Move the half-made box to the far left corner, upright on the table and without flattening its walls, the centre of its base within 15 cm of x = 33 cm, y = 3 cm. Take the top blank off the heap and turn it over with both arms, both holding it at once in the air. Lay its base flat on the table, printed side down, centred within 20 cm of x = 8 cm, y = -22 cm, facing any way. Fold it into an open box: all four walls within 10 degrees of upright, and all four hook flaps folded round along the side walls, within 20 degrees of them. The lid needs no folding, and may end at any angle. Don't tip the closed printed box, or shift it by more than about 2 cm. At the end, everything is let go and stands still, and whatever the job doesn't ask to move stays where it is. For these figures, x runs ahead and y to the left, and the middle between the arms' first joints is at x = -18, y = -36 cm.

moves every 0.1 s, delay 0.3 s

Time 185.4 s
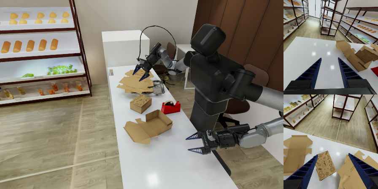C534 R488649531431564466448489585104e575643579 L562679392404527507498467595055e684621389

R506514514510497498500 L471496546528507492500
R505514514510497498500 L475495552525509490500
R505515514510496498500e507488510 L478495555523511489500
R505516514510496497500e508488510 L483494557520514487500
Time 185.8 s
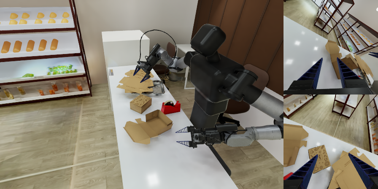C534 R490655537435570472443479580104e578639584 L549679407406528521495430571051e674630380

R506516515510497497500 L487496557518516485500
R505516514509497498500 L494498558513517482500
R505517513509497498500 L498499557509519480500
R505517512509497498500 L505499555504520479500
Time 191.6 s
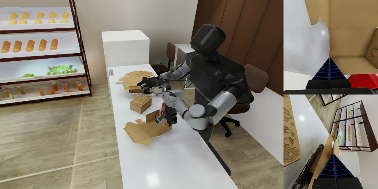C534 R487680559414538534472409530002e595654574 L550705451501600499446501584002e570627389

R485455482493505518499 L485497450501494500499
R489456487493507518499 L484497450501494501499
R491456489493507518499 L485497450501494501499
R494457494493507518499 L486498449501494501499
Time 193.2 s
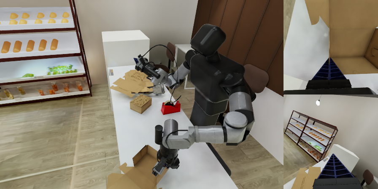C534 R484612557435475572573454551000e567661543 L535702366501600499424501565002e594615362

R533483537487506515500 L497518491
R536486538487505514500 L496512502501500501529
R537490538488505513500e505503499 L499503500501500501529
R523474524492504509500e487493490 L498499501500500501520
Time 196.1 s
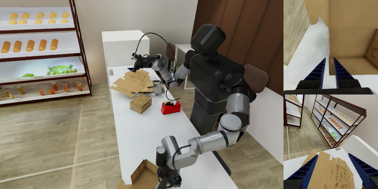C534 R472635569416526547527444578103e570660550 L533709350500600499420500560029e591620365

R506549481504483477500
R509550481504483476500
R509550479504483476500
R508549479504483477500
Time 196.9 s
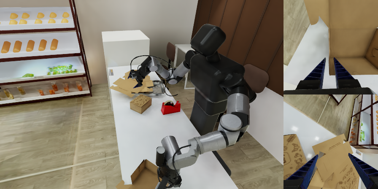C534 R475676551437576513447445564103e569656558 L533709350500600499420500560029e591620365

hold
hold
hold
hold
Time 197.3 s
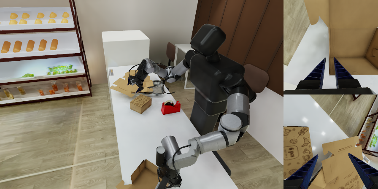C534 R477686547449585508431454556103e565653559 L533709350500600499420500560029e591620365

R493511503500500498500
R486522506499499497500
R484529506499499497500
R485530505
R487527502e495497498
R489525501e495497498
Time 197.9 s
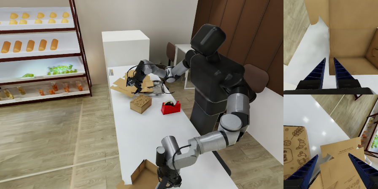C534 R473691549450586506430455555103e564653559 L533709350500600499420500560029e591620365

R491518502
R493515501
R489505503504502506500
R486498508508504512500
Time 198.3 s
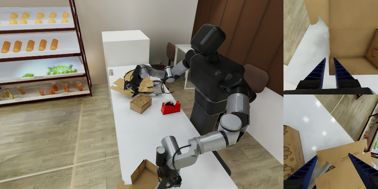C534 R468701550451587506429456556103e562652558 L533709350500600499420500560029e591620365

R488493507510503514500
R491491506511503514500
R498486500511503513460
R504484495510503512460
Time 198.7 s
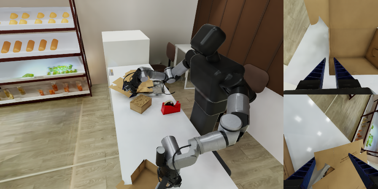C534 R462702554442580515438444554103e564654557 L533709350500600499420500560029e591620365

R506480492511502512460
R508479492512502511460
R508478491510502510460
R506477491508501509460
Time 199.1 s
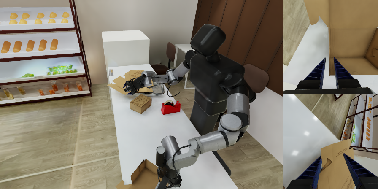C534 R461695555429563531453424546064e569658555 L533709350500600499420500560029e591620365

R504479493507501507474
R504481494506501506492
R504494494503500504500
R504506493
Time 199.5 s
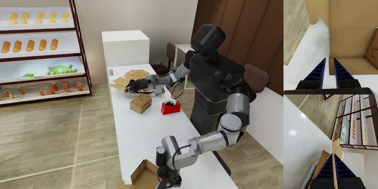C534 R464685553422547542466413535005e572661553 L533709350500600499420500560029e591620365

R504510495
R502507497
R501503498
R501502498
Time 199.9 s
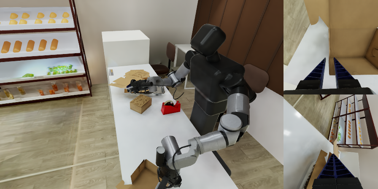C534 R465683552420541544471410532002e574662552 L533709350500600499420500560029e591620365

R501501498
hold
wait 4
R497484493501501509500
R495468486501501518500
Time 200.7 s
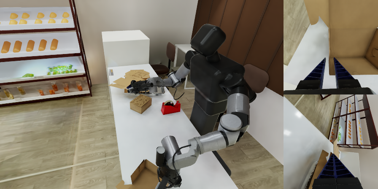C534 R465684551420541543471410532002e574662551 L533709350500600499420500560029e591620365

R497463482500500521500
R499461485499501521500
R501460488499501521500
R502459490499502521500
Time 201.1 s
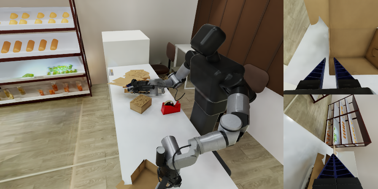C534 R464675548415527545487406531002e575663549 L533709350500600499420500560029e591620365

R505459494498503521500
R507459496497503521499
R510460501497504521499
R511460503496505520499
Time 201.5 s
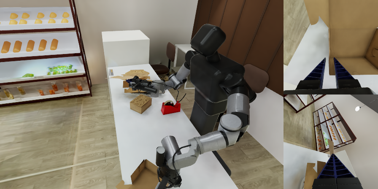C534 R465658544412500548518407533002e576664547 L533709350500600499420500560029e591620365

R514461507495506520499
R516460510495506520499
R519461515494506519499
R521459519492506519499
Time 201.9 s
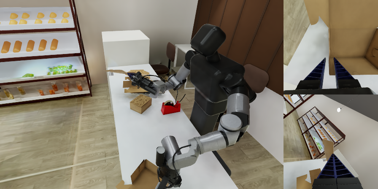C534 R470641545420476554548420536002e574664544 L533709350500600499420500560029e591620365

R524460524490506518499
R526461528489506517499
R529464532488506516499
R530466535487505516499
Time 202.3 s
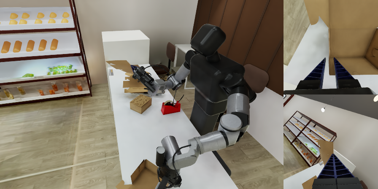C534 R478625551433462564571440538002e572663544 L533709350500600499420500560029e591620365

R532471537487504515499
R533476538488504514499
R534481540488504513499
R534483541487503512499e510505501
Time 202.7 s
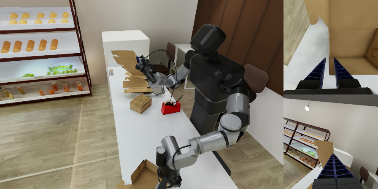C534 R490611564447461576584465541002e571662545 L533709350500600499420500560029e591620365

R535486541487502512499e514506499
R536490542487501511499
R524473528492501507499
R511454513497501504499
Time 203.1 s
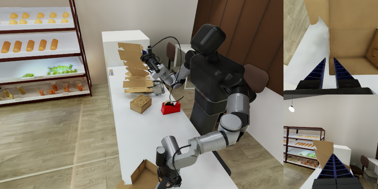C534 R503603580457467584590488541002e573662548 L533709350500600499420500560029e591620365

R503466503499500503499
R502488502e492498493
Re501503494
hold
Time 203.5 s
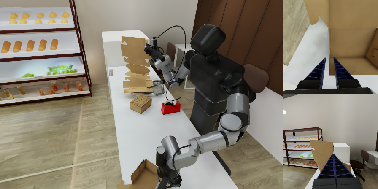C534 R511592589461473588591500541002e569661548 L533709350500600499420500560029e591620365

hold
hold
R490499496500496501499 L499477500
R480499492500492501499 L499454499
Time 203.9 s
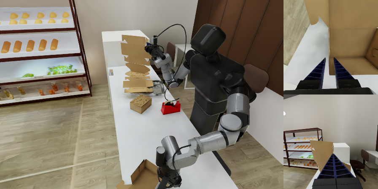C534 R511591590461473588591500541002e567660547 L533709350500600499420500560029e591620365

R472499489500490501499 L480460483495499512540
R469499488500489501499 L467480470490499521540
R464499484500487501499 L465492463487499525540
R460498481500485502499 L461493464487500527527
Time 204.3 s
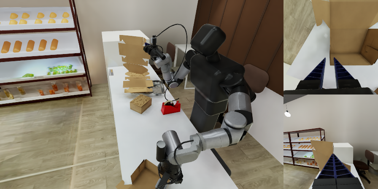C534 R506591587455472585588501548002e567660547 L532698349497600498419498559036e594615362

R455498476500482502499 L464485467487501527515
R454498473500481502499 L466475469487502527505
R452497466500479503499 L469464476488505527500e527500493
R450497460500477504499 L473459482488506526500e526502494
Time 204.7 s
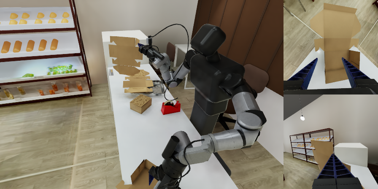C534 R490591580438472573576503565002e566659548 L515692334461590480423479560087e604612357

R452498455499476504499 L478453490488507525500
R455499452499475504499 L483450498489509523500
R460498448499474504499 L488448507490511522500
R463498446498473503499 L492448512489512521500
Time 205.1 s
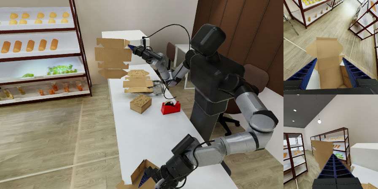C534 R470589564419468550551507586002e564657550 L502676324428562469438464570090e614612355

R469498441498472503499 L496450520490513519500
R475498439498472503499 L499451524491514518500
R483500438498471502499 L503453530491515516500
R489499438498471502499 L507456533490515515500
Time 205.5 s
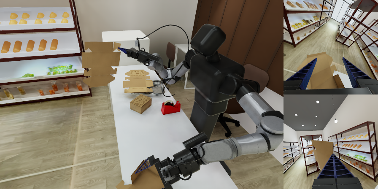C534 R453588541408464516513512598002e562654554 L497654327408531475464461584090e624613354

R498500439500471501499 L510460539490516513500
R504501439500470500499 L513464541491517512500
R514502443502470499499 L516470545491518510500
R521503444503471499499 L519475546491517508500
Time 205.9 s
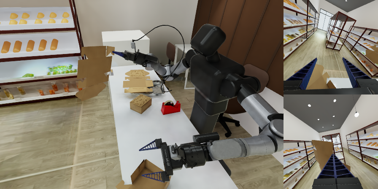C534 R448587515411461478470514594002e560647561 L498634340400506494492468594090e633617355

R531504449505471499499 L522479548491518507500
R537506451506470499499 L523481549491518507500
R541506461507473500499 L526487548491518505500
R543506467507476500499 L529491549491519504500
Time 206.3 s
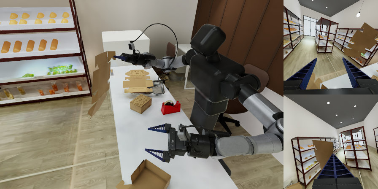C534 R455587491429462441433513573002e557632573 L505622358402493519520481596090e639616355

R543506475507478501499 L532497547491519502500
R543505480507479502499e498465504 L534501546492519501500
R538505486506483502499e499472503 L535504546492519500500
R534504490506485502499 L535506545491519500500
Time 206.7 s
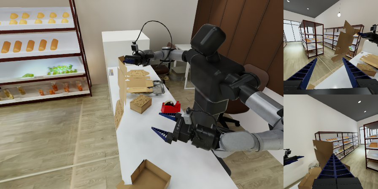C534 R473589475458469415410507542002e555614580 L516616378412490546546495589090e643610356

R529504493505487501499 L536506545491519500500
R525502495504489501499 L537506545492518500500
R514501497502494501499 L522503527496511500500
R503500499 L507501509499504500500
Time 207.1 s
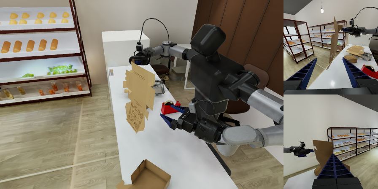C534 R489591469481476405402502519002e554603581 L530617397427496569568505573090e646605356

hold
hold
hold
hold
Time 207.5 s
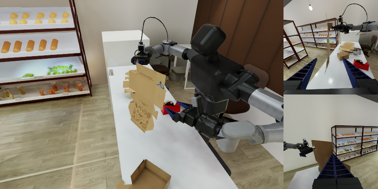C534 R494591468488478403401501512002e554601581 L537618406437500577577509563090e646602356

L488501512500500500461
L475500523500499500461
L471500530500500500474
L472500530500501500493
L479500523
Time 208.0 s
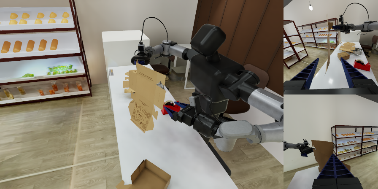C534 R494591468489478403401501512002e554601580 L533619409436500577577509564067e643602355

L485499516
L492500508501500500460
L497500503501500500460
L500501500500499499464
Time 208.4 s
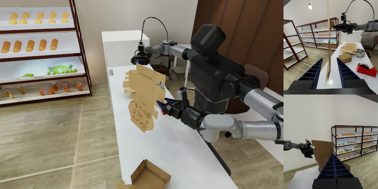C534 R494591468489478403401501512002e554601580 L523619419437500577577509563051e633602353

L500500500500499500483
hold
hold
hold
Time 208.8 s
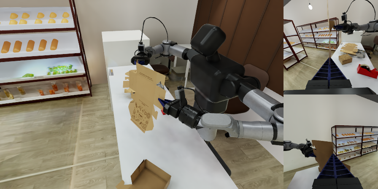C534 R494591468489478403401501512002e554601580 L522619420436500577577508564002e631603353

hold
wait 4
R505503504493499510500 L496499497500499499499
R509506508486498520500 L491499495501497499499
R510510508486498523500 L488501493501496499499
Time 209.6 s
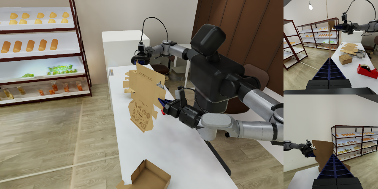C534 R494591468489478403401500512002e554603580 L522619420436500577577508564002e631603353

R511508507488498524500 L489500495502496499499
R510508506490498526500 L489499495501496499499
R509508504492499527500 L489499496501497499499
R509506502495500528500 L489499496502497499499
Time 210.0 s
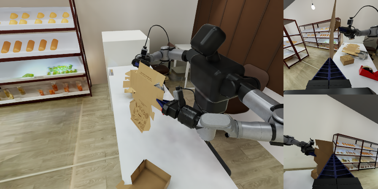C534 R498593471500461408404474511002e552615577 L519618418433499574574507567002e630604353

R509506501498501528500 L489499496502497499499
R508506500500502528500 L488499497501497499499
R508505500502503528500 L488499497501496499499
R508504499504504528500 L489499497501496498499
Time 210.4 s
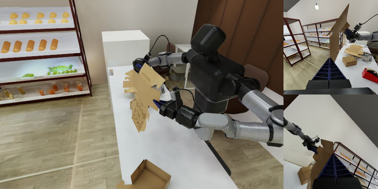C534 R502597472518456412422439514002e549623570 L514618416429499571571505571002e628605353

R507504498505504528500 L489499498501497498499
R507504497507505527500 L489499498501497499499
R507504497509506527500 L489499498501497499499
R508503496510508526500 L490499499501497499499
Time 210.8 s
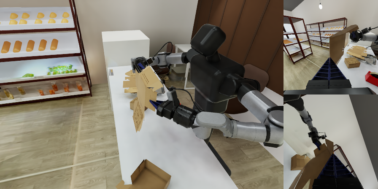C534 R505600472530470410454412514002e547621568 L509618415425499567567502575002e626606353

R508503495511509526500 L489499499500497499499
R505502497506505515500 L494501500
R502499500501501504499
hold
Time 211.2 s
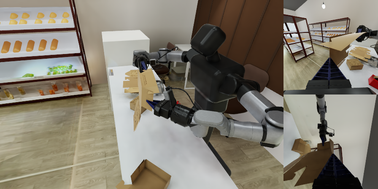C534 R508602470528494404492400504002e548615572 L505617414422500563563501578002e624606353

hold
hold
R501499500500500500529
R501499500500500500529
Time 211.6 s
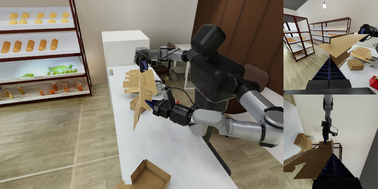C534 R509602470525499403500400501002e550612575 L504617414422500563563500578002e623606353

R500500500500500500521
hold
hold
hold
hold
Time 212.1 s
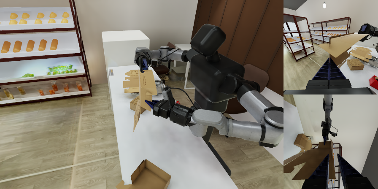C534 R509602470526499403500400501030e550612575 L504618414422500563563500578002e623606353

R498504523501500498500
R496508545501501495500
R487529534503504484540
R485548511505504473540
R485558499505504468526
R485557498505504468507
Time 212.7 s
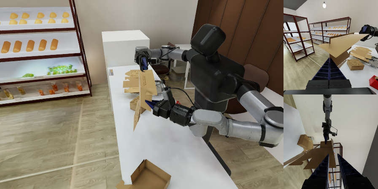C534 R508605480524498403493400500037e553612578 L504618414422500563563500578002e623606353

R485558497506504468500
R484558497506504469500
R484557497505504469500
R485556497505505469500
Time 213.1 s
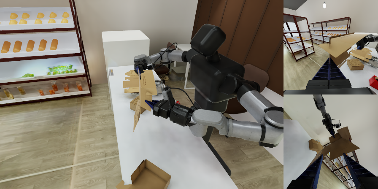C534 R501627481517496402450413494070e553619576 L504618414422500563563500578002e623606353

R485556496506505469480
R484556495506504469480
R490540476504503479489
R495524457502502488500
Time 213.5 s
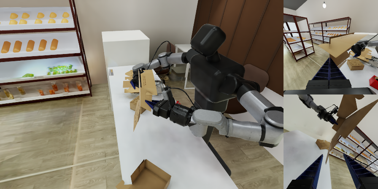C534 R495650480510498400417445493066e550626569 L504618414422500563563500578002e623606353

R501508457500500495500
R502503467
R501500485500500500460
R503500493500499500460
